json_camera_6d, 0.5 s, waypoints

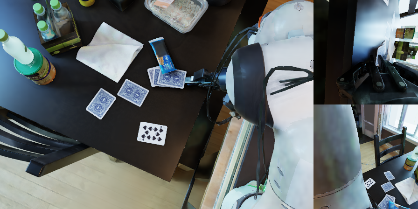R 109 -76 1038, -83 1 56, -54 -28 -80, 16. Camera 1018, 0 -21 -98
{"arm": {"position": [0.109, -0.076, 1.038], "rotation": [-0.152, 0.959, -0.239, -0.536, -0.283, -0.795], "gripper": 0.016}}

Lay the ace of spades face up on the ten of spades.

{"arm": {"position": [0.087, -0.083, 1.040], "rotation": [-0.181, 0.961, -0.210, -0.526, -0.275, -0.805], "gripper": 0.016}}
